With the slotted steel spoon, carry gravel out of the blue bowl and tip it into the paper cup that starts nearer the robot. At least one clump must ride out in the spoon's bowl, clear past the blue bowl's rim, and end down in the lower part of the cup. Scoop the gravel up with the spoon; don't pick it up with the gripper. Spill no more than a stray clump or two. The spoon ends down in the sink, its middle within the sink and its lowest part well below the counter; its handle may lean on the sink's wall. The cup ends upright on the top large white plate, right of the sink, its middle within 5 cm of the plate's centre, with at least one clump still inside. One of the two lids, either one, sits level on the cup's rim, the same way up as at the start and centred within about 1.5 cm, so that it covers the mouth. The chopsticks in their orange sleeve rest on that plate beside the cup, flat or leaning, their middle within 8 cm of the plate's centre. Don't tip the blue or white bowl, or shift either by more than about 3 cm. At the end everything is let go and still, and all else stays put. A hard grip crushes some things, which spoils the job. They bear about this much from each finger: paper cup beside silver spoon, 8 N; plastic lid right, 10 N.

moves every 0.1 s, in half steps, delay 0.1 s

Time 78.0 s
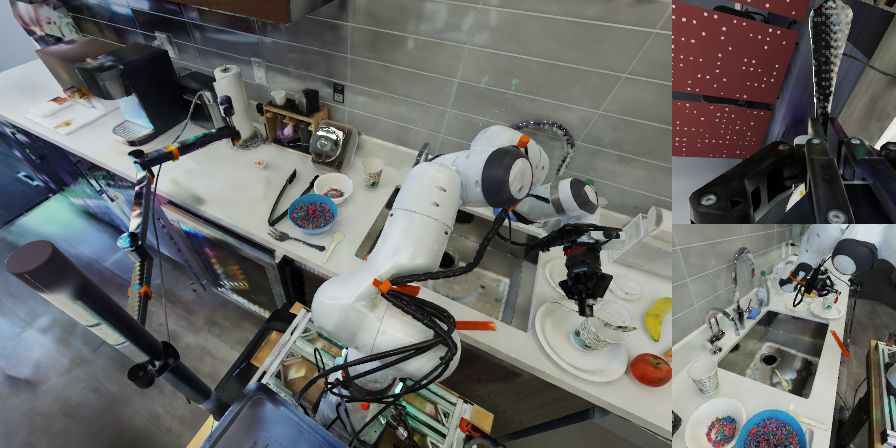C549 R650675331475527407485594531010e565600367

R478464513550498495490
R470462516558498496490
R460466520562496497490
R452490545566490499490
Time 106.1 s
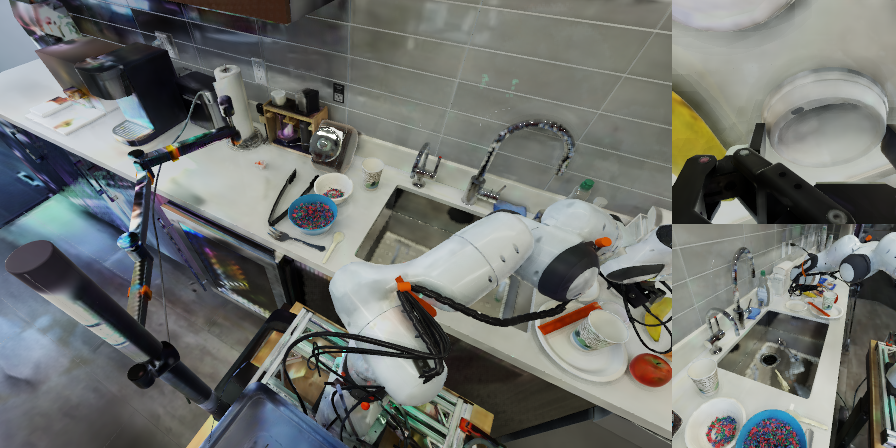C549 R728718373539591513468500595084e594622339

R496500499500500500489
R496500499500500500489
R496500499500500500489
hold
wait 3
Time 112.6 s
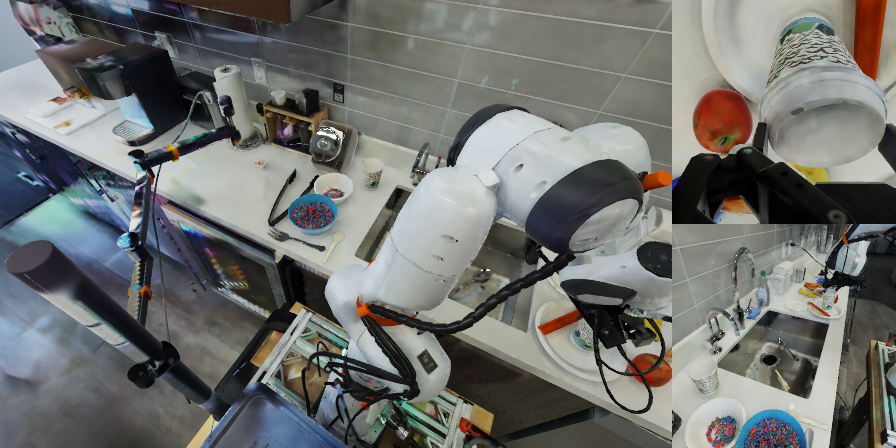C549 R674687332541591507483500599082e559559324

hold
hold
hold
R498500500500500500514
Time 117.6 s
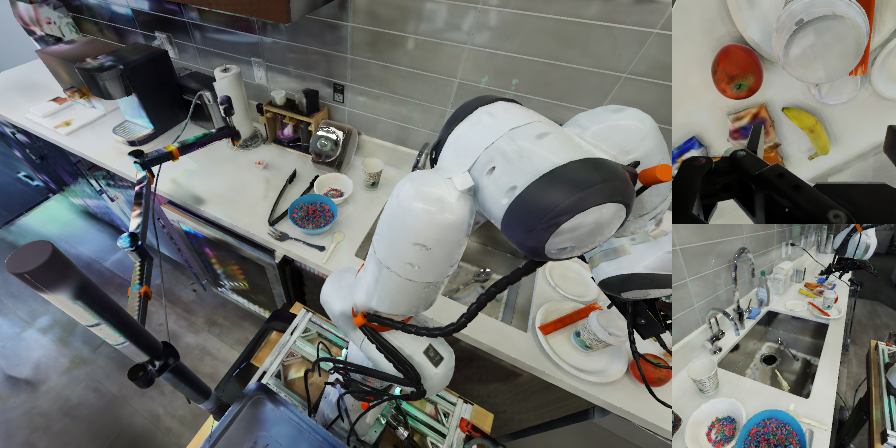C549 R678668330543590507482501598088e550554319

R474504504
R476502503
R480498503
R486494502
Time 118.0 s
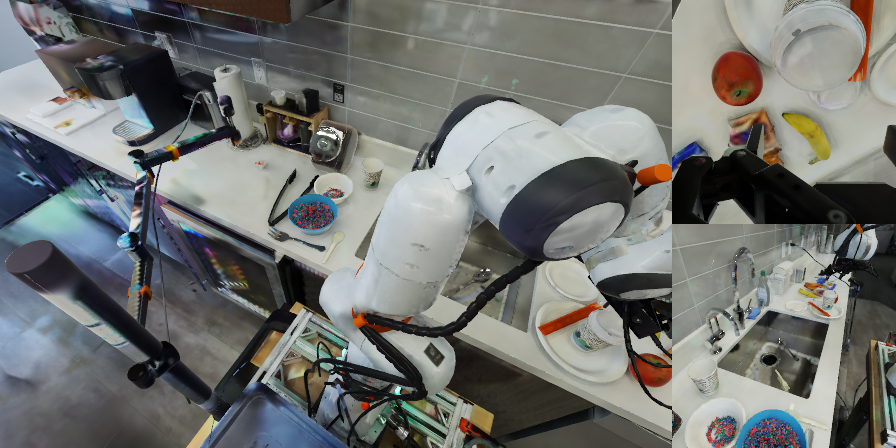C549 R676669330541591506483501599088e550554318

R492492499
R496494499
hold
hold
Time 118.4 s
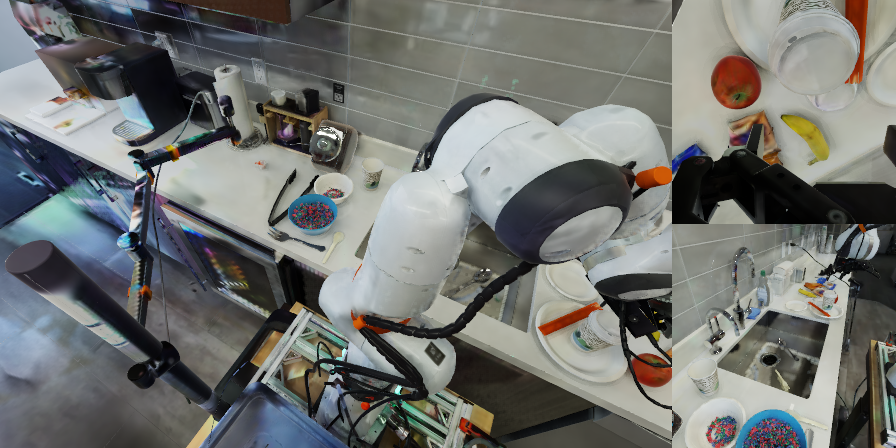C549 R674668330541591507484500599088e548553317

hold
R504502501
R504502501
R504502501
R504502499
R504502499
R504502499
R504502499
R504502499
R504502499
R504502499
R504502499
R504502499
R504500499
R504500501
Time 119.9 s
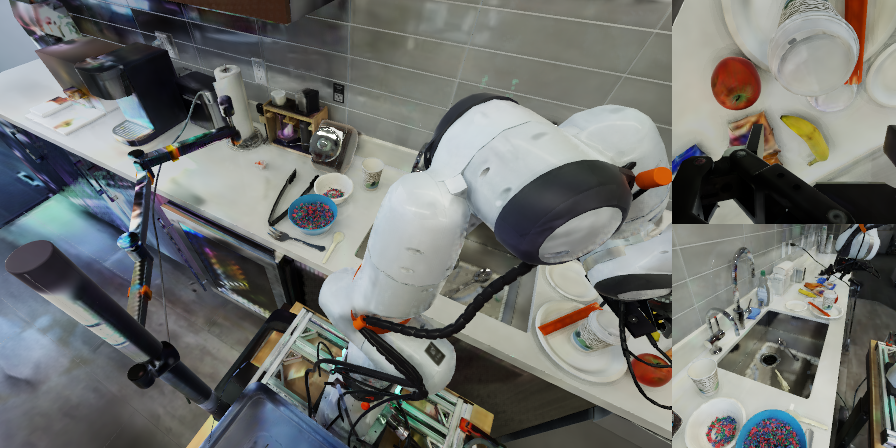C549 R674668330541591507484500599088e548553317

hold
hold
hold
hold
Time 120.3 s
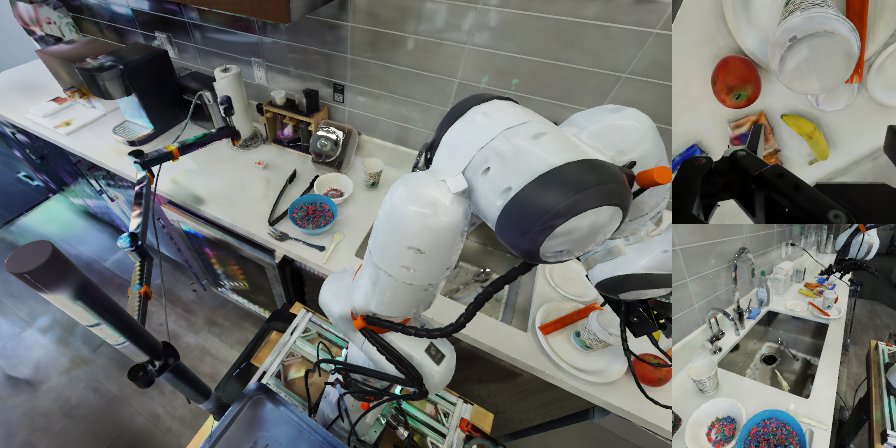C549 R674668330541591507484500599088e548553317

done
